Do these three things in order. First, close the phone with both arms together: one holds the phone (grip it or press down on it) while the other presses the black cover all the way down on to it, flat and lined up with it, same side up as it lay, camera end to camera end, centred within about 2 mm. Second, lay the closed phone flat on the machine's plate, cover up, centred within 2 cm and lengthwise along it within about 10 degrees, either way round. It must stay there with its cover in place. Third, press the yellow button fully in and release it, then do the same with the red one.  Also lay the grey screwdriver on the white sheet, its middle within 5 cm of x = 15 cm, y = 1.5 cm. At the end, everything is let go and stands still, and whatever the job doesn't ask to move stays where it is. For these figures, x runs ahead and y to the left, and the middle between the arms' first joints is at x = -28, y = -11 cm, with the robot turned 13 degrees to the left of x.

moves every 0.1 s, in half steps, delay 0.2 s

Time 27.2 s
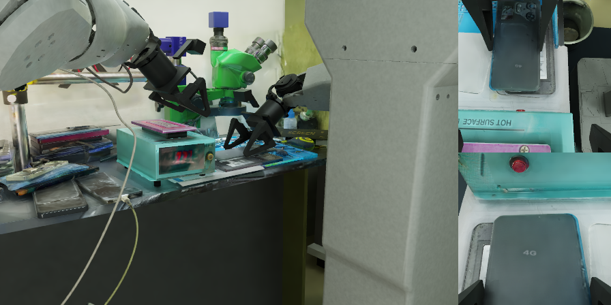C514 R501565496434559454445503583075e633518473 L481539473554574540560499420089e453501344

hold
R505502491
R507504486
R509504485
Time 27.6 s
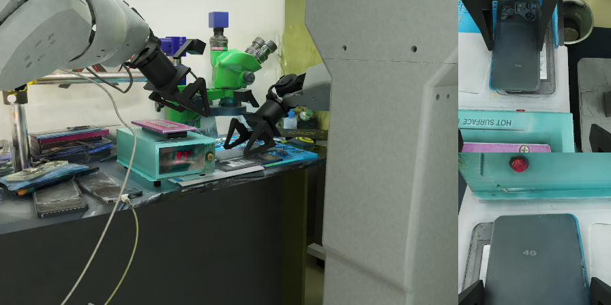C514 R501565496434559454445502583075e634518473 L481539473554574540560499420089e453501344

R508506488
R508504488
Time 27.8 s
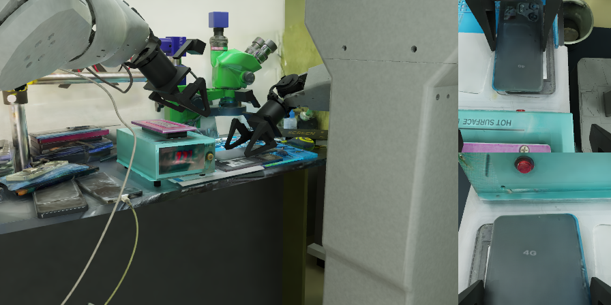C514 R502565494434559454445503583075e634518472 L481539473554574540560499420089e453501344

R507504486
R506504489
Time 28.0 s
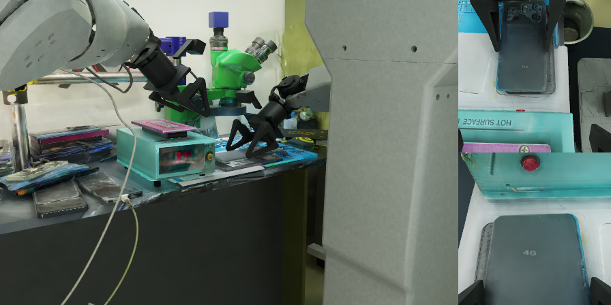C514 R503566493434559454445503583075e635518472 L481539473554574540560499420089e453501344

R505504491
R505504491
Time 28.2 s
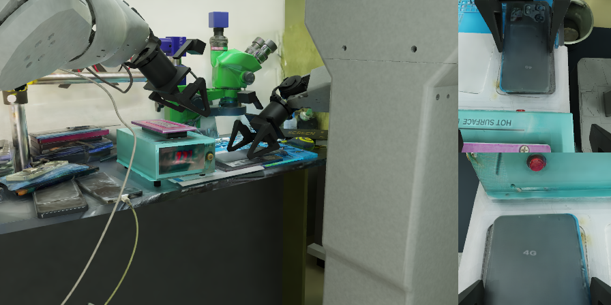C514 R503566492434559454445503583075e636518471 L481539473554574540560499420089e453501344

R504502494
R503502497
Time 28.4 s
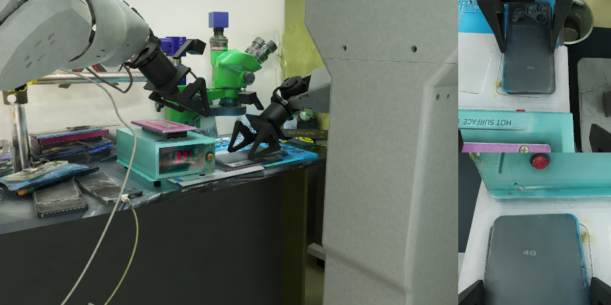C514 R503566491434559454445503583075e637518471 L481539473554574540560499420089e453501344

hold
hold
